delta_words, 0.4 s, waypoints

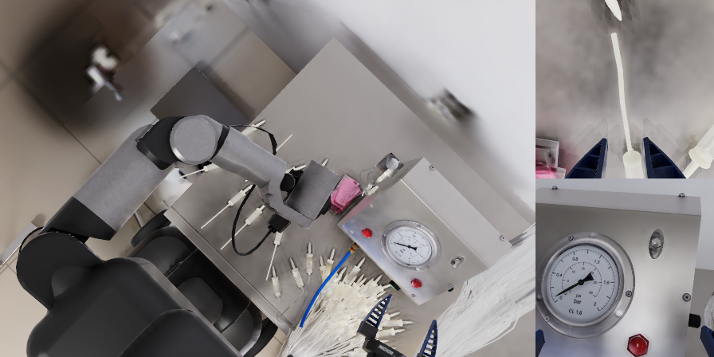R 304 1021 -227, 47 28 84, 87 1 -50, 102. L 106 1200 33, 6 100 6, -75 0 66, 23. Camera 1232, 1 100 5, 100 -1 0

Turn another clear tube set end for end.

L right 21 up 34 away 26 tipnear 3 ccw 1 tipleft 2 open 5
